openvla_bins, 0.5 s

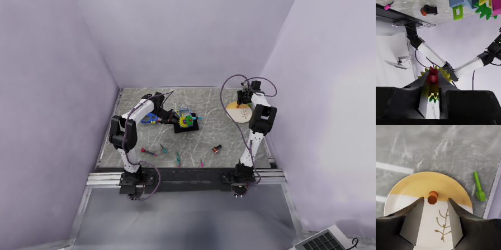R 410 -182 1140, -15 -16 98, 98 -19 12, 44. L -43 -16 880, 77 48 42, 33 -86 38, 13. Camera 937, 2 -53 -85

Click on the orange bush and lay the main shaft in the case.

127 131 135 128 128 129 129 128 128 128 128 128 128 0
